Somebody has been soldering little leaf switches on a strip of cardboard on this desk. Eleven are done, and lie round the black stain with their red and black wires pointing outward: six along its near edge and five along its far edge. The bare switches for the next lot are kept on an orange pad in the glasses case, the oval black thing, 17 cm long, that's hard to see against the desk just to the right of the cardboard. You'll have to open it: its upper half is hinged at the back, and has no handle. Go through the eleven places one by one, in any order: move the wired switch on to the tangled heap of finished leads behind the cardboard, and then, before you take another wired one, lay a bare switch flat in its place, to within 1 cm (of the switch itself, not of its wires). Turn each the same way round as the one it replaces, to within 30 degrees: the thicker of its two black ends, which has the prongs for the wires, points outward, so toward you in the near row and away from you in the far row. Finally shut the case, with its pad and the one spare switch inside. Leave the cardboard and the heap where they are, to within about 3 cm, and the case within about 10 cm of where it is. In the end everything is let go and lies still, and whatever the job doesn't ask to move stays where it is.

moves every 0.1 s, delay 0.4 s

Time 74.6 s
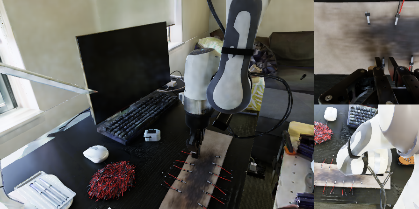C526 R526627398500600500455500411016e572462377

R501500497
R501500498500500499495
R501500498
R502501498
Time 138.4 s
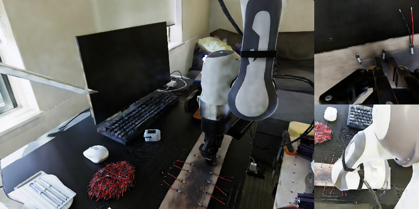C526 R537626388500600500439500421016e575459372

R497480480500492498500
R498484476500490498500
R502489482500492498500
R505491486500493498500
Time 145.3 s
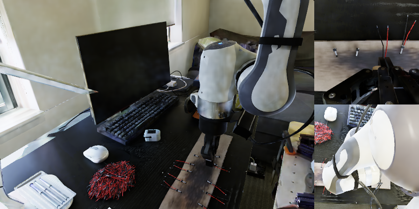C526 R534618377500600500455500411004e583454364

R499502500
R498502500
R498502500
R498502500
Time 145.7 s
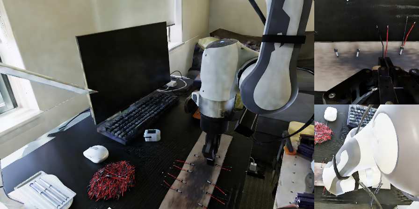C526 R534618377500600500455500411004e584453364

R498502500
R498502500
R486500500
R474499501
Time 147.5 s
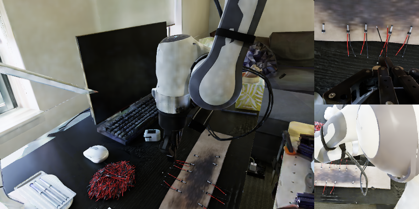C526 R502614377497600501460499408004e574459364

R454508503501501500495
R454509503
R454509503501501500495
R454509503
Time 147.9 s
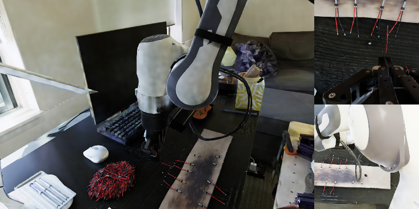C526 R490613378496600501461499408004e568462365

R454510504502501500495
R454512504
R455514504502500499496
R458515505
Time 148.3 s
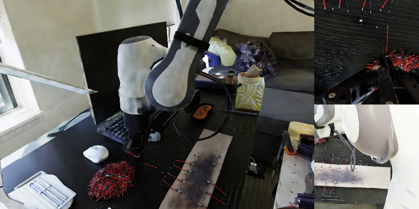C526 R478614378495600501462499407004e562467366

R465515505
R476515506
R486516505
R493514505
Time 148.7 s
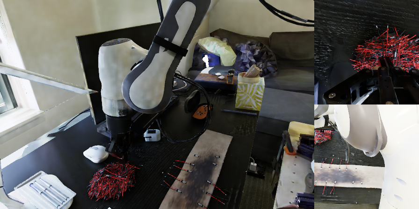C526 R466615378495600501463499407004e557472366

R496512505
R497509505502501500521
R497507505502501500521
R497505505502501500520
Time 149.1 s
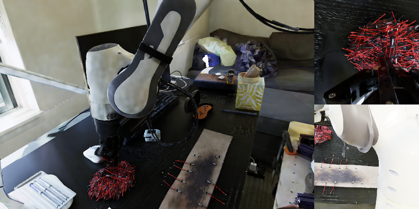C526 R461618378495600500464498407004e553476366

R496505505502501500511
R496500505
R497496505
R498489504
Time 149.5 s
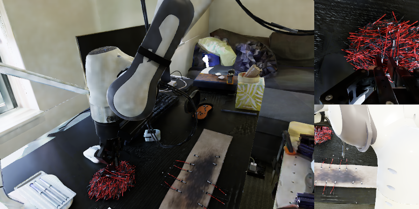C526 R461619378495600500464499407023e552477367

R499483504
R501484504
R503487504
R504491503
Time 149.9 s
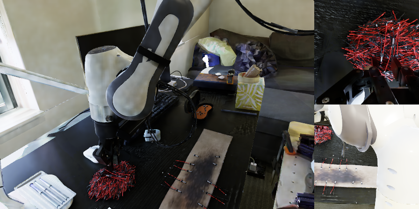C526 R460618378495600500463498407026e552477367

R505495503
R505497503
R505497503
R504497503
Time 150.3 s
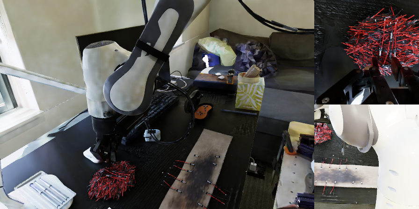C526 R459615378494600501463498407026e553476366

R503497503
R503498502
R503499502
R503500501
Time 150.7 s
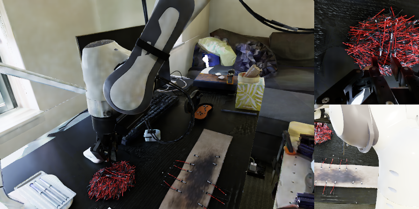C526 R459615379495600501463499407026e553476366

R503501501
R502501500
hold
hold
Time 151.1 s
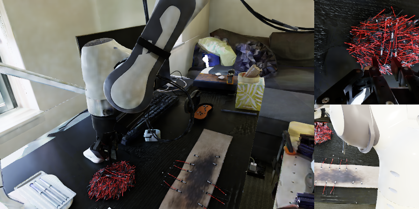C526 R459614379495600502463500407026e554475366

hold
hold
R501499505e501499501
R506497521e505496507
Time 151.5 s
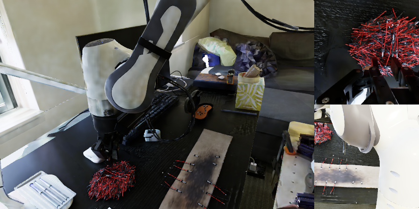C526 R460614379496600502463500407026e554475367

R514493544e510492515
R526489571500499502500e518488525
R540485593499498502500e526483533
R554482608498497503500e534480537
R567479613498497504500e541477537
R579478612498497505500e546476533
R590478605499497506500e550475528
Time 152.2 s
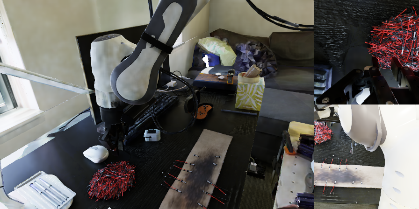C526 R466612396496600503461502408026e558472372

R597478595500497506500e552476522
R600479583501497506500e551477515
R597481570502497506500e548479509
R590483556503497506500e543482503
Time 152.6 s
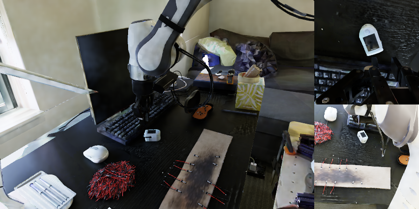C526 R490606434495600502461500408026e570467383

R577485542503498505500e537485499
R560488529503498504500e528488497
R537491518503498504500e519492496
R515494509502497504500e509496497
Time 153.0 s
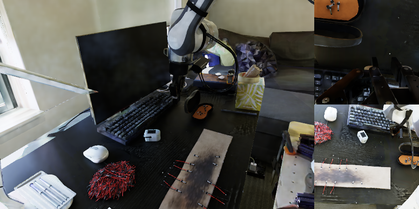C526 R522601459493600502462499408026e584461389

R500496504502497504500
R493498502502498504500
R492498503502498504500
R492499503502498503500
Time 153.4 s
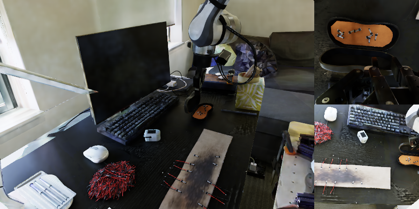C526 R540598467492600503462500408026e592458389

R492498504502498503500
R493499503502499503500
R495499502
R498500501
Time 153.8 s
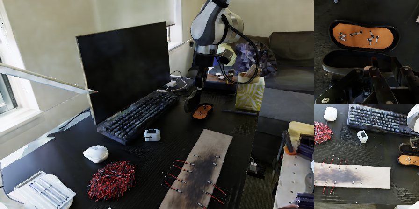C526 R540598467491600504463500407026e592457388

hold
hold
hold
R500511500499500500485
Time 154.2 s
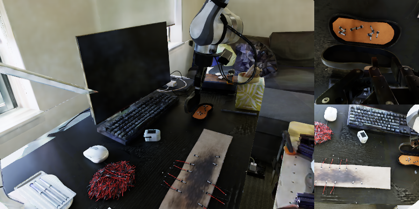C526 R538598467488599505463501407026e592457388

R500521500499500500485
R500531501500500499488
R500538502
R500541503
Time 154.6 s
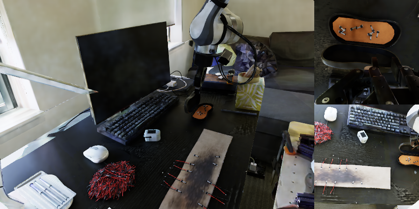C526 R538598467488599505463501407023e592458389

R499542503
R498540504
R497536505
R496529506
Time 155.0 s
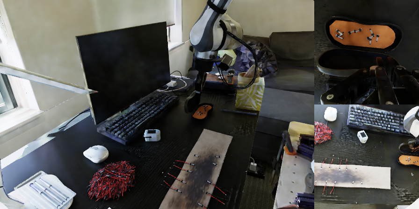C526 R539605466489599506463501407011e590460392

R495525508
R495521509
R495518509
R495516509
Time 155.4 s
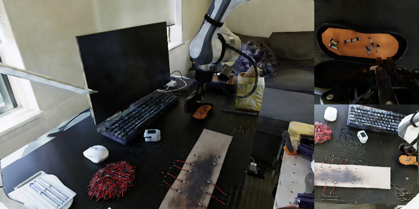C526 R540615465490599506464501407011e586464397

R495516508
R495513508
R496512508
R496512508
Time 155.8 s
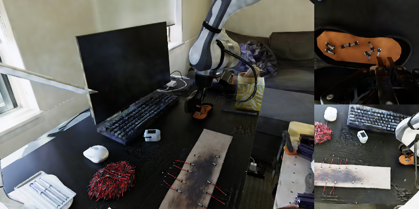C526 R540619465490599506464502407011e585467400

R496511508
R496511508
R496510507
R496510507
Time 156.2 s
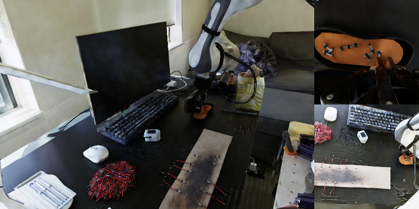C526 R539621465490599506464502407011e584468401

R496509507
R496508507
R495508507
R495508507
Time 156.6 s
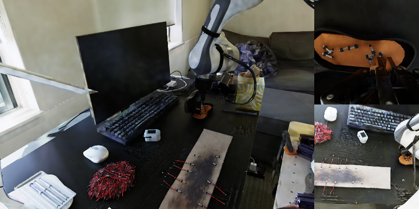C526 R540622465490599506464502407011e584469402

R496508506
R498507505
R499504503
hold
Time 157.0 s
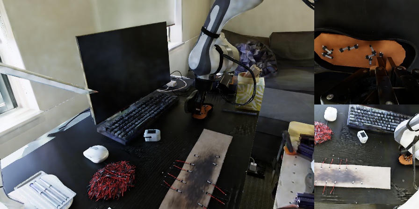C526 R539623466489599506464501407011e583470403

hold
hold
R499501501499499500489
R499500501499499500489
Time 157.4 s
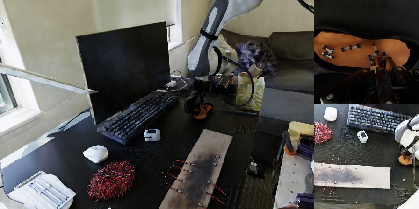C526 R539625467489599505463501407011e583471404

R500501500499500500492
hold
R501500498
R501500498
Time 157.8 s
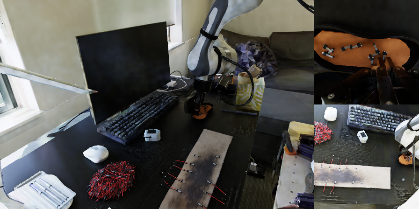C526 R538625468489599505464501407003e583471404

R501497498
R501494498
R501486498
R501478498
R501466497
R502455497
R504447496
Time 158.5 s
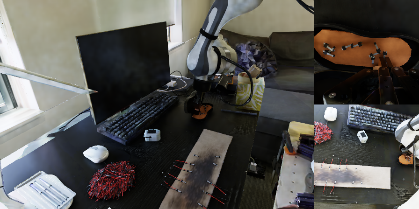C526 R538625468489599505464501407003e583471404

R506443495
R508443492
R510445490
R511460488
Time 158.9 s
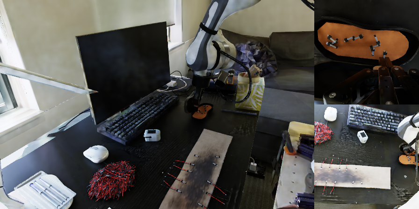C526 R536617469488599504464500407003e585467401

R511474487
R511486487
R511493488501501497497
R510495490501501497497
